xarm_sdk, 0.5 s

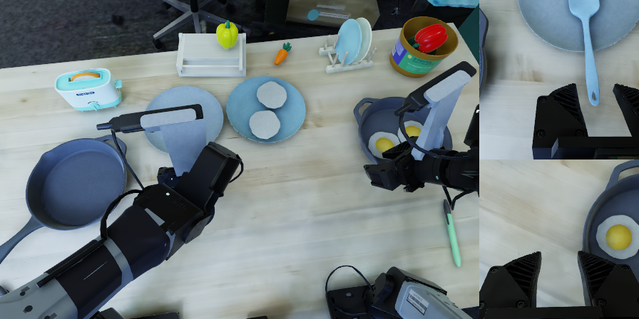R 269 -291 104, 53 27 -80, 45 -89 -1, 45. L 312 92 76, 67 8 -74, 7 -100 -5, 47. Camera 58 25 655, 41 -5 -91, -13 -99 0
right.set_servo_cartesian([269.2, -291.4, 104.0, -179.6, -36.5, 26.3])
right.set_gripper_position(410)
left.set_servo_cartesian([312.4, 92.3, 75.9, -176.2, -42.4, 1.4])
left.set_gripper_position(426)

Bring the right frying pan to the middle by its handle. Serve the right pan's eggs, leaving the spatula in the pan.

right.set_servo_cartesian([260.2, -358.6, 104.3, -179.7, -39.1, 32.2])
right.set_gripper_position(413)
left.set_servo_cartesian([327.0, 93.6, 87.1, -178.0, -47.1, 6.2])
left.set_gripper_position(416)
